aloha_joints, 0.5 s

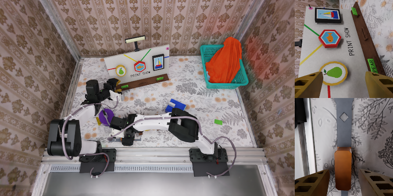R joints 75 125 91 -44 -7 -13, 90 146 19, -7 23 -97, 100 1 -7, 37. L joints -5 77 33 19 35 92, 365 193 161, 71 -60 -36, -42 4 -90, 54. Camera -165 4 949, 49 2 -87, 0 -100 -3
[-0.092, 1.352, 0.580, 0.323, 0.606, 1.607, 0.58, 1.302, 2.186, 1.593, -0.764, -0.124, -0.231, 0.40]

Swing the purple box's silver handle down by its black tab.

[-0.017, 1.191, 0.703, -0.293, 0.538, 1.510, 0.58, 1.298, 2.116, 1.672, -0.904, -0.134, -0.243, 0.41]
